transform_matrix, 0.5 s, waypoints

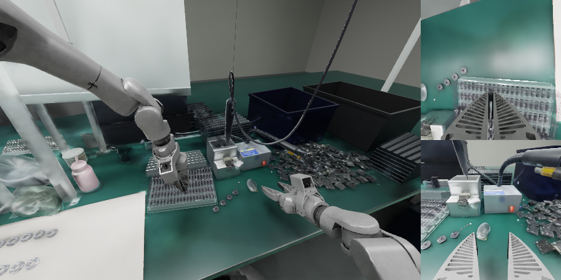R 368 -230 92, 84 22 -50, 26 -97 0, 67. L 342 130 117, 8 -18 -98, -16 97 -20, 6. Base. Camera -115 24 640, 84 0 -55, 0 -100 0
right matrix: 0.479 0.259 0.839 0.368 0.132 -0.966 0.222 -0.230 0.868 0.005 -0.497 0.092; gripper: 0.067
left matrix: -0.984 -0.163 0.078 0.342 -0.175 0.967 -0.184 0.130 -0.046 -0.195 -0.980 0.117; gripper: 0.006
base: 0.000 0.000 0.000

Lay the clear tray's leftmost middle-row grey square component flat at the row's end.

right matrix: 0.478 0.259 0.840 0.368 0.133 -0.966 0.222 -0.230 0.868 0.006 -0.496 0.092; gripper: 0.068
left matrix: -0.970 -0.160 0.181 0.311 -0.240 0.738 -0.631 0.055 -0.032 -0.656 -0.754 0.056; gripper: 0.001
base: 0.000 0.000 -0.001
